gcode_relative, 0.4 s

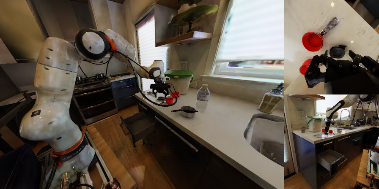R 679 -117 17, 9 -3 -100, -30 95 -5, 88. Camera 73 -478 380, 64 65 -41, 68 -73 -9

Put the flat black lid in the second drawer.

G91 G1 X0.2 Y-0.4 Z0.4 A-0.1 B-0.1 C0.2 S87.0
